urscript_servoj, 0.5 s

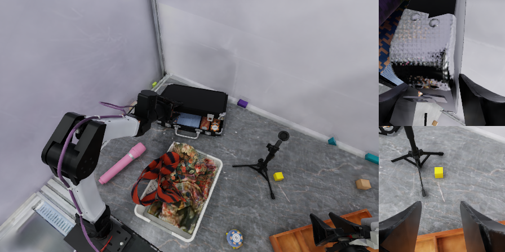R joints -13 69 30 23 -47 -11, 350 -260 178, 80 57 -19, 57 -82 -1, 50. L joints 9 107 58 18 6 -87, 509 327 109, 86 2 -51, 51 2 86, 50. Camera 65 -2 786, 48 29 -83, 52 -86 0
servoj([-0.2346, 1.2020, 0.5260, 0.4018, -0.8188, -0.1896]) # right
rq_move(102) # right
servoj([0.1548, 1.8643, 1.0097, 0.3168, 0.1059, -1.5108]) # left
rq_move(104) # left

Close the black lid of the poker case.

servoj([0.1564, 1.8612, 0.9161, 0.3420, 0.1261, -1.4806]) # left
rq_move(116) # left
